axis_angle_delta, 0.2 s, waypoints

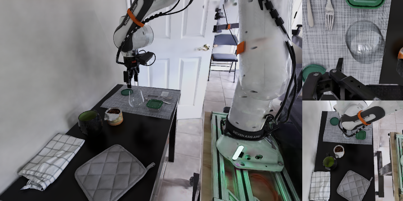R 529 -217 150, 3 1 -100, 1 100 1, 83. Camera 165 511 541, 29 -80 -53, -95 -31 -4

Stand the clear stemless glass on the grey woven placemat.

position: -1.0 0.1 4.9; rotation: -0.28 0.96 -0.05 1.5; gripper: 8.4
